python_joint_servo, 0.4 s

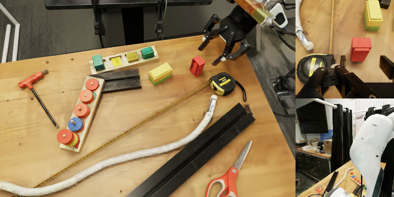R joints 35 37 12 -117 -61 119 -29, 454 269 61, 38 -59 -71, -84 -54 0, 56. Camera 869 92 601, -46 0 -89, 0 100 0
arm.servo_j([0.603, 0.638, 0.210, -2.047, -1.071, 2.085, -0.513])
arm.gripper.move(0.056)

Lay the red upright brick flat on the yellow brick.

arm.servo_j([0.600, 0.651, 0.195, -2.043, -1.078, 2.097, -0.508])
